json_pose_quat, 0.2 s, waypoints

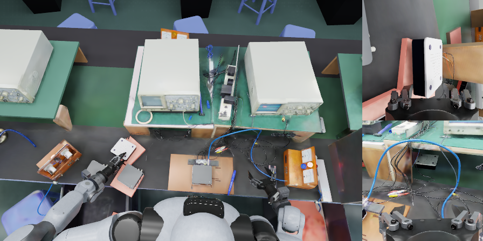R 301 -326 158, 80 22 -56, 27 -96 0, 90. L 351 395 57, 75 -39 -54, 49 -23 84, 59. Camera 29 45 1307, 42 3 -91, 6 -100 0
{"right": {"position": [0.301, -0.326, 0.158], "rotation": [0.064, -0.876, -0.120, -0.463], "gripper": 0.090}, "left": {"position": [0.351, 0.395, 0.057], "rotation": [0.413, 0.745, 0.462, 0.246], "gripper": 0.059}}

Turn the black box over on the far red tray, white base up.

{"left": {"position": [0.333, 0.405, 0.062], "rotation": [0.410, 0.746, 0.464, 0.244], "gripper": 0.060}}
